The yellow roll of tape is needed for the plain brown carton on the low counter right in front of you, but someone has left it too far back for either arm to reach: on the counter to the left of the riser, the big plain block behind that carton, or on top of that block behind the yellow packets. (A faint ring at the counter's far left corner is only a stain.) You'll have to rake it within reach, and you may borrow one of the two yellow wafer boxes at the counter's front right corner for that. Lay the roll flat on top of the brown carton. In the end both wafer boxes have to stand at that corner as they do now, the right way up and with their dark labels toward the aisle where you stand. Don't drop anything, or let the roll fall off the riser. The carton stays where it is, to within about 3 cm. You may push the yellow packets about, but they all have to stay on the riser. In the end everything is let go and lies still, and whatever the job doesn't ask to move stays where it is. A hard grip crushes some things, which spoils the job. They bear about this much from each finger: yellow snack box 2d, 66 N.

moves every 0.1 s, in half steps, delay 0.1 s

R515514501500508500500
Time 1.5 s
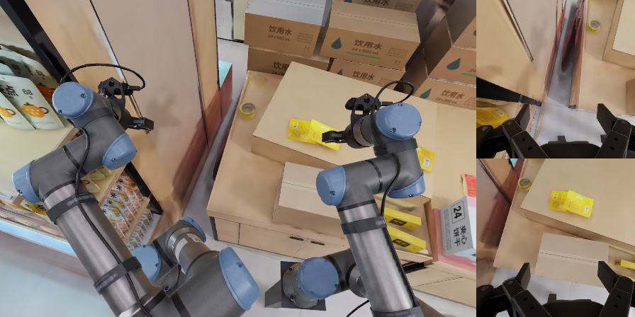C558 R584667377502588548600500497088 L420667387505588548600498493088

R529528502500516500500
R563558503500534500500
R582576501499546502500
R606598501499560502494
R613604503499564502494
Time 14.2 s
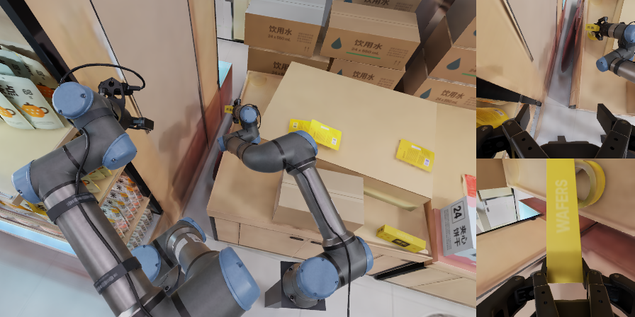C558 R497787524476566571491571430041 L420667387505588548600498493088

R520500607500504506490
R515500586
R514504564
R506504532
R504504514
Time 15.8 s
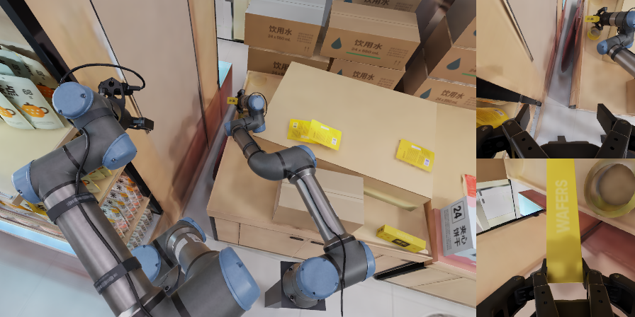C558 R500792541466566567494570428041 L420667387505588548600498493088

R502548494
R499542491
R499528478
R499518468
R497506453496500499490
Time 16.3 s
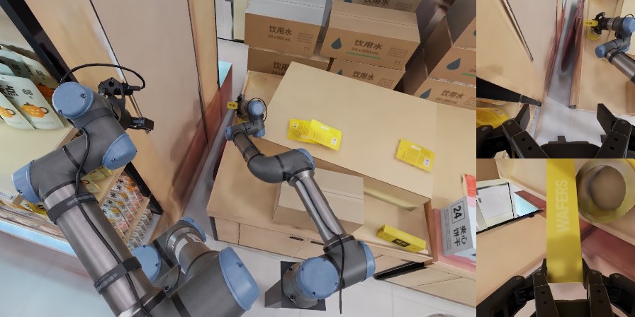C558 R500801537466567567495569428041 L420667387505588548600498493088

R495494447496500501490
R495494430491500501490
R495492418487500502490
R494492409487500500490
R494492409491500501490
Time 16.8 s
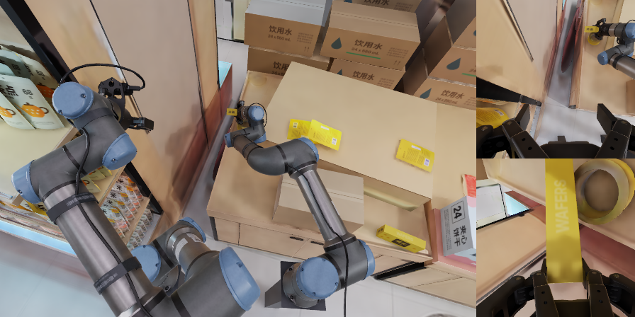C558 R499799521466571562495564423041 L420667387505588548600498493088

R494476426
R495458441
R498426470
R500408487
R500414500
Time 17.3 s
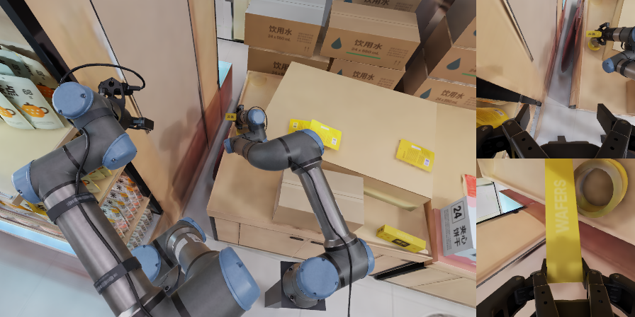C558 R498788510466572561494563422041 L420667387505588548600498493088

R500436500
R501470498
R502486501
R503500499
hold
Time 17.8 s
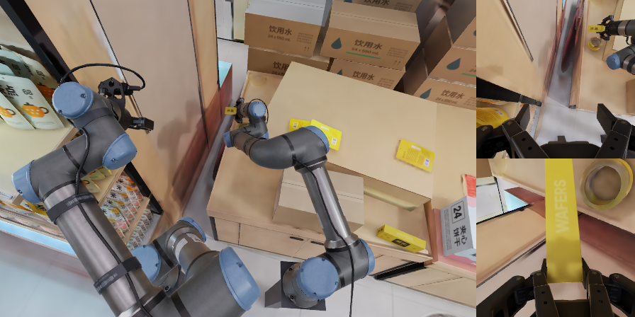C558 R498780510466572561494563422041 L420667387505588548600498493088

hold
R500480500
R500460500
R503416497
R506390496
R525364483497502497490
R541360474494504494490
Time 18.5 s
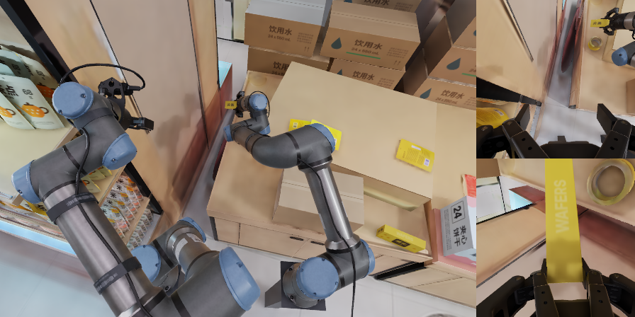C558 R499761509466572560494563422041 L420667387505588548600498493088

R573370453489506490490
R591386440487508489490
R613420425486510487490
R622440417484512486490
R629460414483512483490
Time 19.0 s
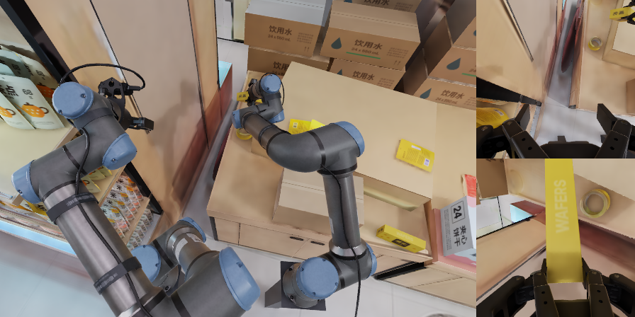C558 R520738495477581555495555417041 L420667387505588548600498493088

R632466412480512485490
R632470412481512483490
R635470411480512485490
R633470411483512483490
R633470411482512485490
